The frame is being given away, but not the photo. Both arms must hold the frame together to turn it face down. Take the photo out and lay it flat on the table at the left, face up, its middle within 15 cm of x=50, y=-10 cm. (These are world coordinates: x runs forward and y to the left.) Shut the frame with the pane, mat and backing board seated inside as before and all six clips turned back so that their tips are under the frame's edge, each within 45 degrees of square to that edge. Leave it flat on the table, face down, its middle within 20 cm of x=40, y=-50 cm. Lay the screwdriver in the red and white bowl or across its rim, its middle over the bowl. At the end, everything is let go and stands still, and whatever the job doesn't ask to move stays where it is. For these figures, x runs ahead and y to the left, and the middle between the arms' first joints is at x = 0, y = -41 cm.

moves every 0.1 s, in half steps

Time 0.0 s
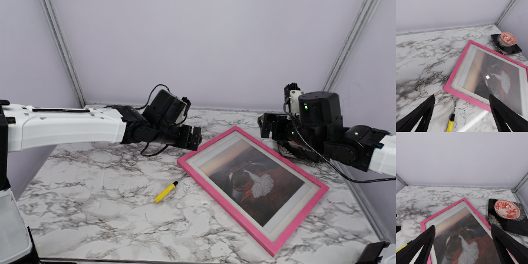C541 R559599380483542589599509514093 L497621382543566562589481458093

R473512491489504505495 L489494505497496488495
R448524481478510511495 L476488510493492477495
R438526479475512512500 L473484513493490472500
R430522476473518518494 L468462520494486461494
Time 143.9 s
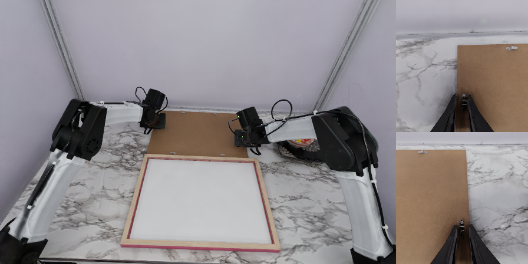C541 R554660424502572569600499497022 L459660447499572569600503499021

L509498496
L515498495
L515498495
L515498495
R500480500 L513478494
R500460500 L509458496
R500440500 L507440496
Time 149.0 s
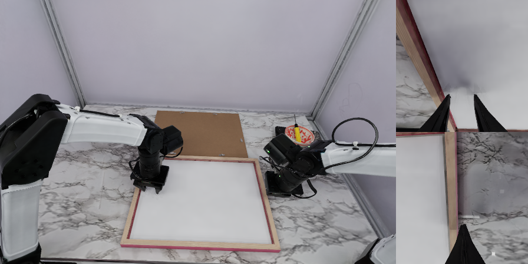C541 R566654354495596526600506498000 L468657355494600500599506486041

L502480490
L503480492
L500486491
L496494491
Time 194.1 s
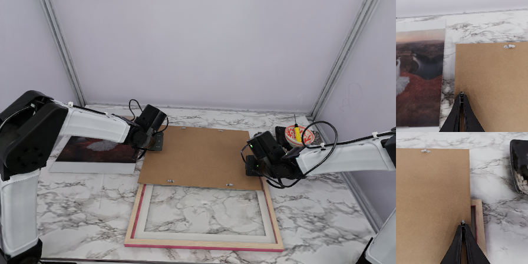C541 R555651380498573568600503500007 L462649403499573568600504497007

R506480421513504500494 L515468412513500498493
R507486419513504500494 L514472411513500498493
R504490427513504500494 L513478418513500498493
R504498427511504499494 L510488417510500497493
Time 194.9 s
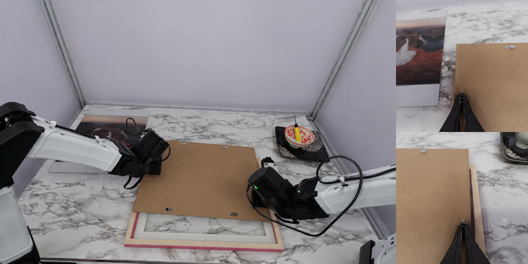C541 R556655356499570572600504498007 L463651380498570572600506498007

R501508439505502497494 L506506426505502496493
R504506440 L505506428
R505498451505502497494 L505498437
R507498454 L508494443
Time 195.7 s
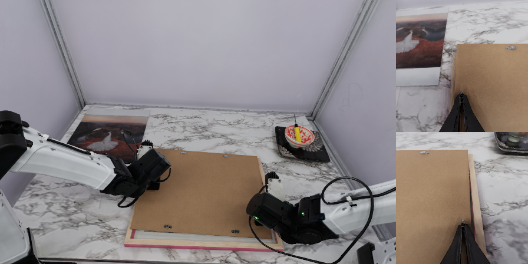C541 R557656345500567574600504496007 L464652369498567574600505499007

R510504475 L508500462
R508502476 L508500462
R508502476 L508498462
R509502473 L508498462
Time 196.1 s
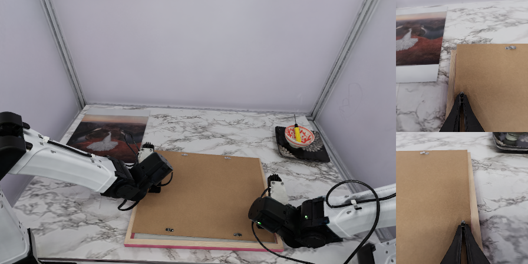C541 R558656343500567574600504496007 L465652367498567574600504499007

R509502473 L508498462
R508502476 L507496465
R506502481 L507496468
R506502486 L505496473
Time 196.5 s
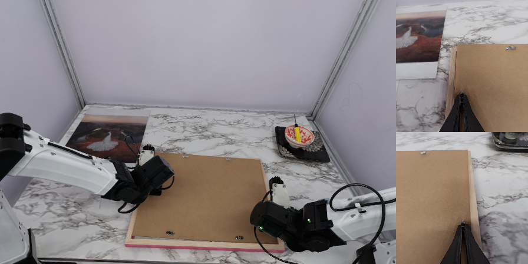C541 R559656341500567574600504496007 L466653365498567574600504499007

R504502489 L504496476
R504502489 L502496477
R504502489 L502494477
R504502489 L503496479
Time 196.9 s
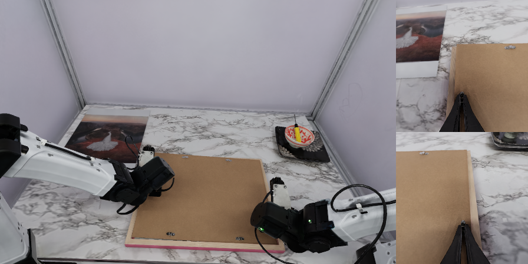C541 R559656341500567574600505496007 L466652364498567574600505498007

R503502492 L502500486
R503502496 L503502492
L503504496
L504502498
L504502498
L504502498
L504502498
L504502498
L504502498
L505500497
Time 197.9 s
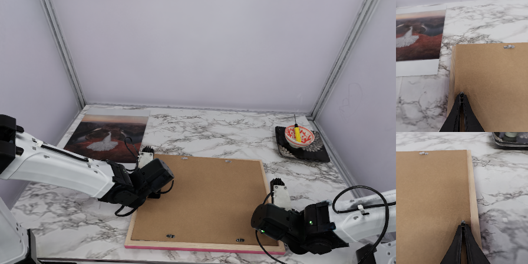C541 R559656340499568574600505497007 L466652363498567574600505498007

L505500497
L506500499
L504500500
R503504496498500496494 L507510496
R505506493 L510518493496500495493
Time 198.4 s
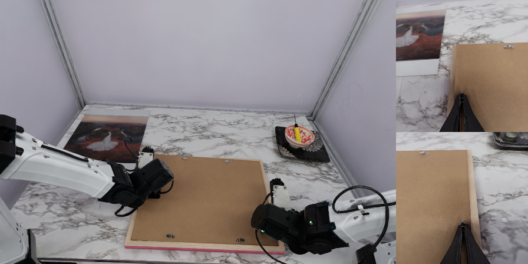C541 R559656340499568574600504497007 L466652362498568574600505498007

R507508492496500495494 L512524492496500495493
R508510494495502494494 L509528496493500495493
R511512495493502495494 L508532498493500495493
R509512496493502495494 L506534499493500495493
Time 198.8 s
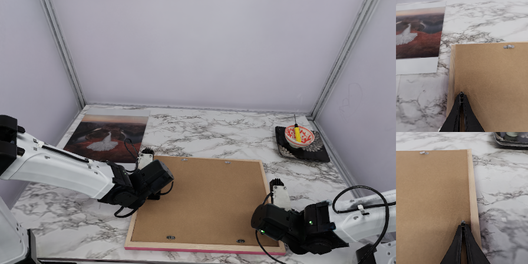C541 R559656339499568573600503498007 L466653362499569573600504498007

R510512497493502495494 L509534500492500493493
R507514496491504495494 L509536500493500495493
R505514497491504495494 L508534503493500495493
R505512497494504496494 L509530505493500495493
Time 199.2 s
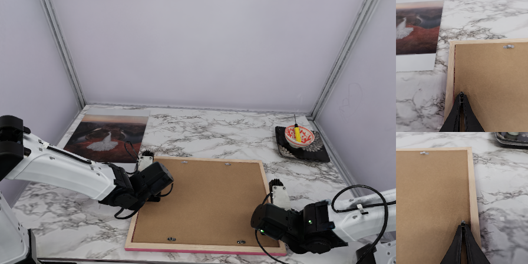C541 R559657339500570572600501498007 L466656361500570571600503498007

R505512497495504498494 L507524505494500496493
R505510497495504498494 L507518505
R504510498 L507518505
R504510498 L507516505
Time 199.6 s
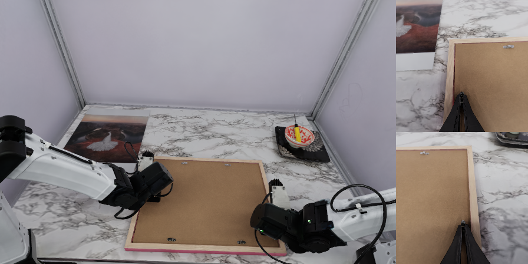C541 R559657339501570571600501498007 L466657361500571570600502498007

R504508498 L507516505
R504506498 L507510505
R504506498 L507506505
R504504498 L506502504
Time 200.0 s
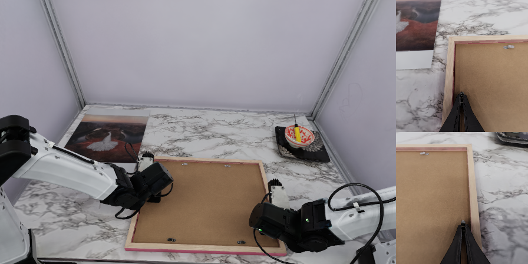C541 R559657339502571570600500498007 L466658361500572569600501498007

R504504498 L506502504
R504504498 L506502504
R504504498 L505502502
R504504498 L504502500
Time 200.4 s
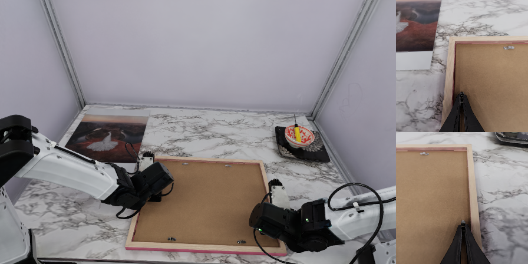C541 R559657339502571570600500497007 L466658362500571570600501499007

R501504497
R501504497
R501504497
R501504497
R501504497
R501504497
R501504497
R501504497
R501504497
R499502498 L502502499
R497498499 L503500501
R497498499500500500514 L501500502500500500514
R496498500500500500507 L501500502501500502506
R496498500500498500506 L500500500500500500505
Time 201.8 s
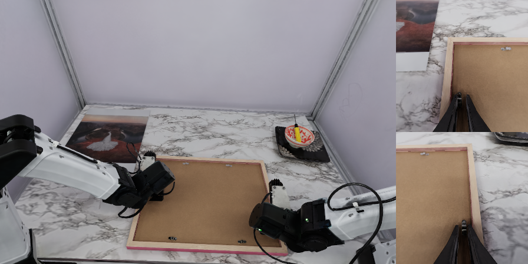C541 R560658339503571570600501496016 L468658363502571570600499498015

L490500498
L489500496
L491500495
L491500495
R496482500 L492486497
R495466503 L493470499
R493452504 L496454500
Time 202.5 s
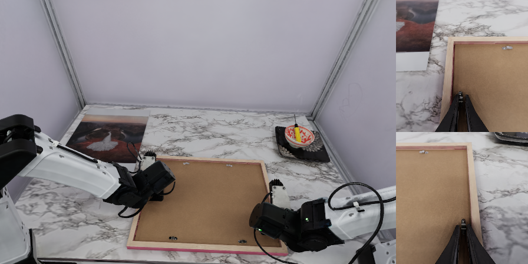C541 R560657339504573569600498496014 L468658362501572569600500498013

R488436508 L497438504
R486442513490500507500 L497446508489500501500
R484452517477500511500 L495462507476500501500
R482466518465500515500 L487482504463500502500
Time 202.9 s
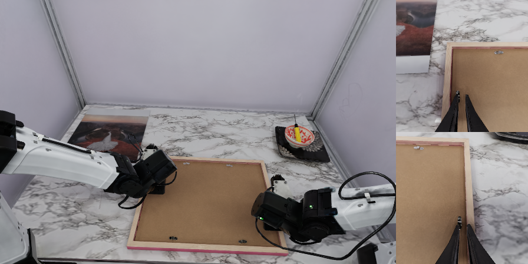C541 R562654338506580560600496495014 L470652363503577564600498498013

R478472513459496516500 L481494498457500503500
R473476509455492518500 L480502492453504505500
R470478508453490518500 L483508488450504507500
R471480505452490517500 L482514486448506508500
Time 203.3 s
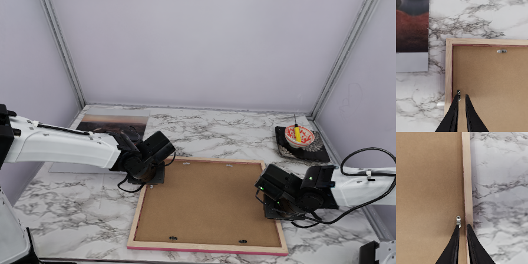C541 R563654339503593537600499493014 L469650365505588547600496499013

R471484505452488517500 L481514485445506507500
R471482505452488517500 L480512483445506507500
R475482508453488518500 L482510482447506506500
R476486510469490513500 L483508479449506505500
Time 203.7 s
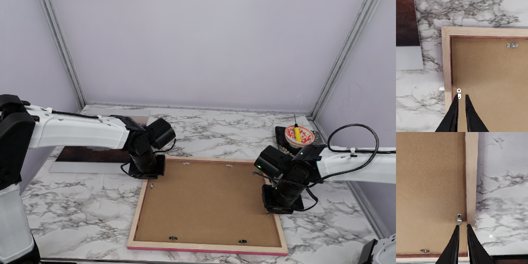C541 R562655339499600509600502492014 L469652365505597525600495499013

R476492510482490509500 L482508477453506505500
R478494509495490504500 L480506478458506505500
R477488516503492505500 L481508480470504506500
R477480525510494506500 L483512484479504508500
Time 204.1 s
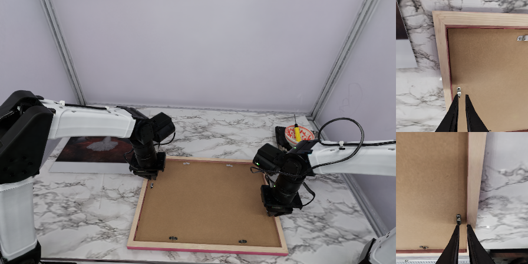C541 R562657337499600498600501494014 L468653364505600508600495498013

R477480527512496507500 L483516484487502509500
R477480527512496507500 L487510491490502507500
R477480527514496506500 L489504496494502505500
R479482526512496507500 L488498499
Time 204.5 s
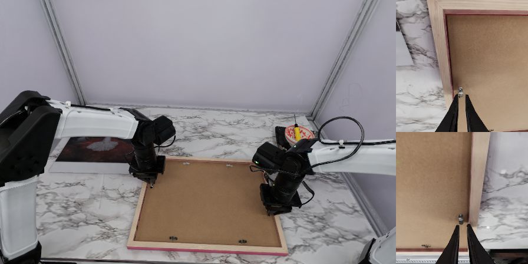C541 R561656338498600499600502495014 L468655363504600504600496498013

R484486521512498505500 L489496501
R491492513509498505500 L487496502
R492494511506500504500 L487496502
R494494510506500504500 L489496501
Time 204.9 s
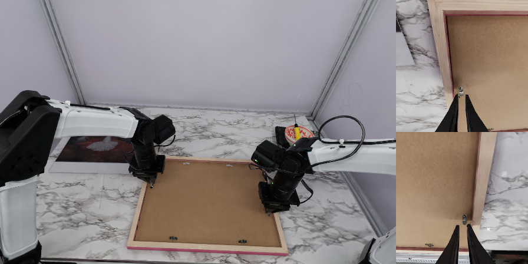C541 R560655339497600501600503496014 L468655363503600503600497497013

R497494508 L491500500
R498494505 L495500498
R500496504
hold
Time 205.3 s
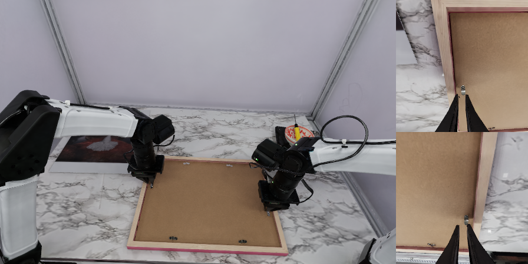C541 R559654340495600503600505496014 L467655362502600502600498497013

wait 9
R504510500496500497500 L503508505
R507514501495500494500 L505514506499500503500
R510520502492500493500 L506518508
R508520503492500493500 L506516508
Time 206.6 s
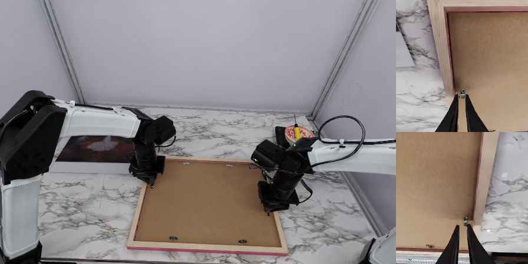C541 R559655340497600502600503497014 L467657363501600501600499497013

R506516504495500494500 L504512505
R504512503496500495500 L504508505500500500500
R502512504 L504508505
R502514504496502495500 L504510505
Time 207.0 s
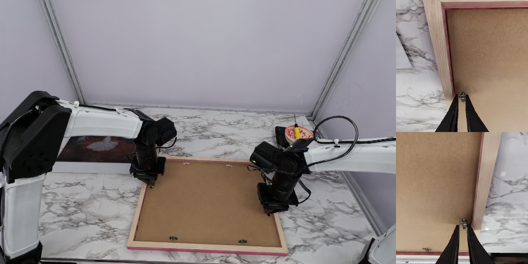C541 R560657339499600500600501497014 L467658363500600500600500497013

R500514504496502495500 L504512503500500500500
R501514506496502495500 L504512503500500500500
R499510507 L504510503
R501508506 L504506505
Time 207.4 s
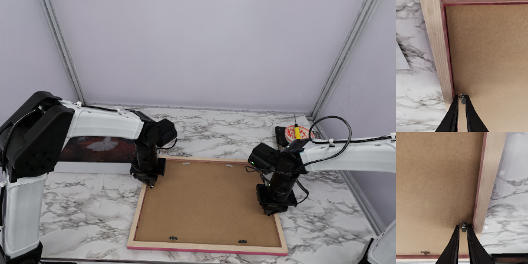C541 R560658339500600499600500497014 L467659363499600499600501497013

R500506504 L504506503
R500504504 L504506503
R501504506 L503506501
R501504506 L503506501
R502504504 L503504501
R503504501 L503504501
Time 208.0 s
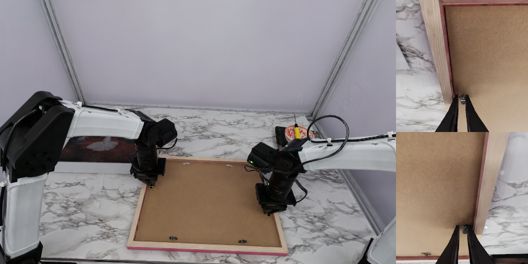C541 R560659340500600499600500497014 L467659363499600499600501497013

L503504501
L503504501
L503504501
L503504501
L500504500
L500504500
L500504500
L500504500
hold
R502502499497500499487 L500504500500500500486
R502502499497500499487 L500504500500500500486
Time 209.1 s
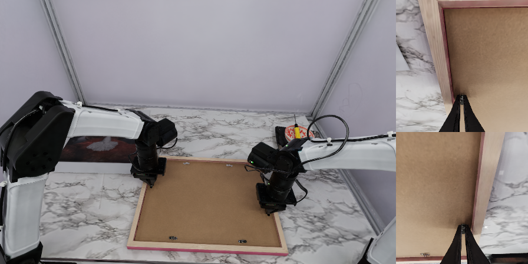C541 R560659340501600499600499496007 L467659363500600500600500497007

R499502498498500501494 L499504498498500501493
R496502497498498501494 L499504498498500501493
R496502497498498501494 L499504498498500501493
R496502497 L499504498
R496502497 L499504498
R498502496 L499504498
R496502497 L499504498
R496502497 L499504498
R498502496 L499504498
R498502496 L499504498
R496502497 L499504498
R496502497 L499504498
R496502497 L499504498
R496502497 L499504498
R496502497 L499504498
R498502496 L499504498
R496504497 L499504498
R496506497 L499506498
R496506497498452501494 L499506498498546501493
R498506496498406501494 L499506498498594501493
